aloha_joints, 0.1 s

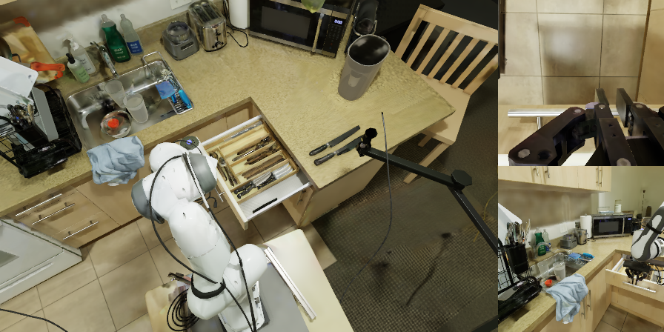R joints 15 31 -16 -132 27 161 58, 510 -43 -34, 1 0 -100, 99 14 1, 15. Camera -143 -4 1306, 42 -18 -89, -39 -92 0
[0.267, 0.543, -0.282, -2.306, 0.479, 2.803, 1.017, 0.17]

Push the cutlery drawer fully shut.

[0.184, 0.676, -0.203, -2.246, 0.533, 2.877, 0.971, 0.18]
